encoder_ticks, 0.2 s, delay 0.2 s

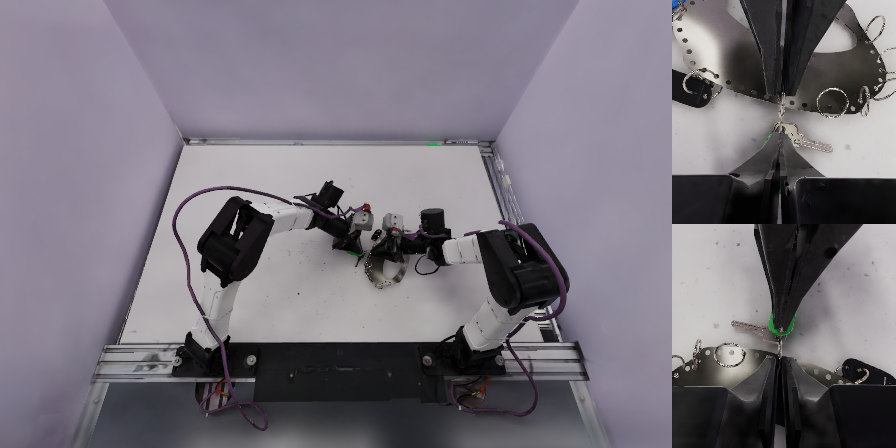R joints 11 100 34 20 -60 -42, 290 -107 39, 16 92 -36, 98 -17 0, 2. L joints -36 125 80 -16 55 45, 299 -64 29, -26 -82 -51, -97 20 16, 2. Camera -110 11 854, 52 -1 -86, -1 -100 0
2178,3184,2433,2276,1362,1575,2,1638,3472,2962,1867,2669,2560,2

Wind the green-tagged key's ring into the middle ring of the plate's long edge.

2178,3186,2439,2263,1359,1569,0,1638,3472,2963,1871,2667,2559,0
